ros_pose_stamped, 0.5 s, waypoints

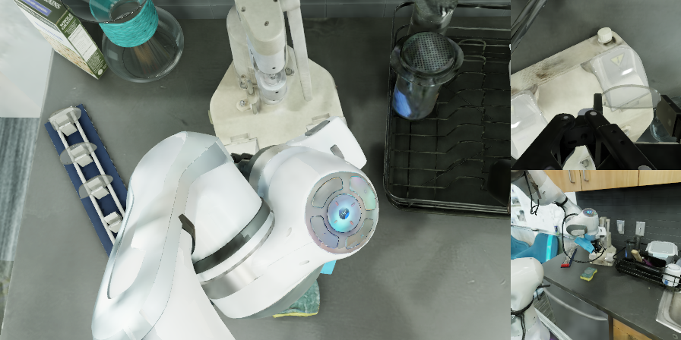R 581 78 116, 40 32 -86, 5 93 37, 57. Camera 323 -10 888, 31 11 -95, 3 -99 -10
pose: {position: {x: 0.5809, y: 0.0784, z: 0.1162}, orientation: {x: 0.064, y: 0.962, z: 0.180, w: 0.196}}
gripper: {position: 0.0572}

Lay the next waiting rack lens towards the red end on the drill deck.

pose: {position: {x: 0.6257, y: 0.0395, z: 0.1229}, orientation: {x: -0.099, y: 0.936, z: 0.086, w: 0.327}}
gripper: {position: 0.0172}
